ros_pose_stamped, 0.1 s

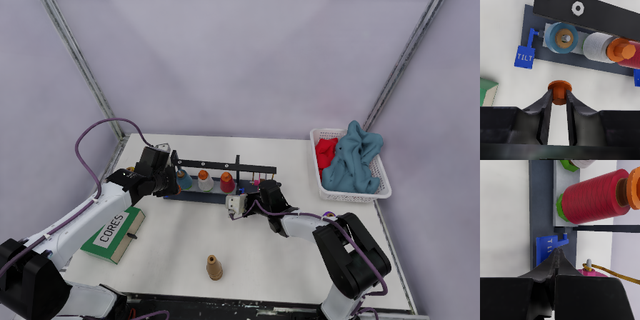R 388 -53 69, 52 69 -51, 72 -3 69, 0. L 354 188 162, 63 -5 -77, 12 -98 17, 20. Camera -73 -54 849, 63 3 -77, 5 -100 0
right_pose: {position: {x: 0.3879, y: -0.0535, z: 0.0689}, orientation: {x: 0.518, y: 0.697, z: 0.496, w: 0.002}}
right_gripper: {position: 0.0000}
left_pose: {position: {x: 0.3540, y: 0.1881, z: 0.1621}, orientation: {x: 0.937, y: 0.087, z: 0.333, w: 0.058}}
left_gripper: {position: 0.0199}

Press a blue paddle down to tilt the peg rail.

right_pose: {position: {x: 0.3678, y: -0.0529, z: 0.0417}, orientation: {x: 0.533, y: 0.708, z: 0.464, w: -0.027}}
left_pose: {position: {x: 0.3632, y: 0.1918, z: 0.1535}, orientation: {x: 0.935, y: 0.094, z: 0.339, w: 0.050}}
left_gripper: {position: 0.0000}
